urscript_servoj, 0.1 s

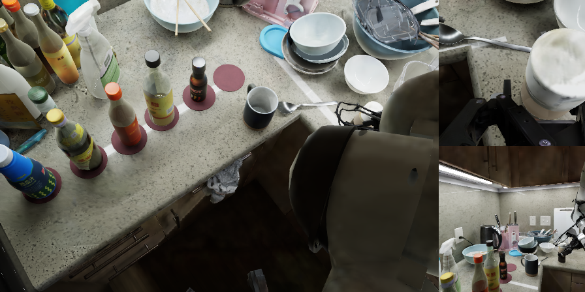R joints 19 30 -52 -133 110 128 46, 539 -237 64, 70 21 -69, 30 -95 1, 58. Camera 156 201 853, 37 -8 -92, -4 -100 7
servoj([0.3348, 0.5248, -0.9022, -2.3172, 1.9111, 2.2267, 0.8109])
rq_move(86)

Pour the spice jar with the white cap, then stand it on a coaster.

servoj([0.3176, 0.5664, -0.8864, -2.2856, 1.9076, 2.2172, 0.8352])
rq_move(205)
